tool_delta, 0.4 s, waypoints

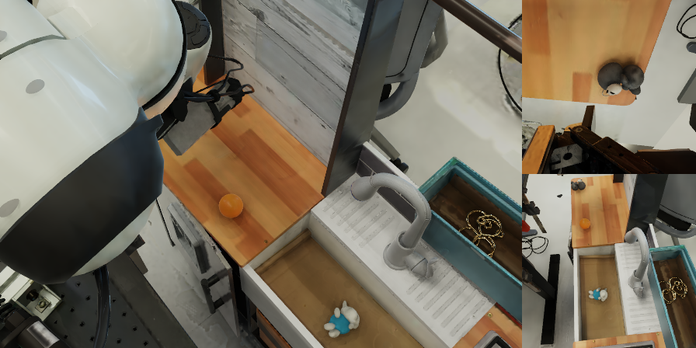R -200 813 565, -31 92 25, -63 0 -78, 88. Camera 1033, 0 87 49, 100 0 0

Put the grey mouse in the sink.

R503489556497499500499
